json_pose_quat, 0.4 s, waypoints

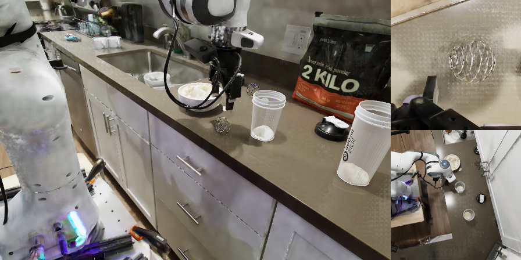R 462 -28 99, -1 1 -100, 32 95 1, 88. Camera -35 -488 404, 56 65 -51, 77 -64 2
{"arm": {"position": [0.462, -0.028, 0.099], "rotation": [0.004, -0.164, -0.986, -0.006], "gripper": 0.088}}

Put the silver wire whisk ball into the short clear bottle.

{"arm": {"position": [0.470, -0.034, 0.101], "rotation": [0.000, -0.171, -0.985, -0.001]}}
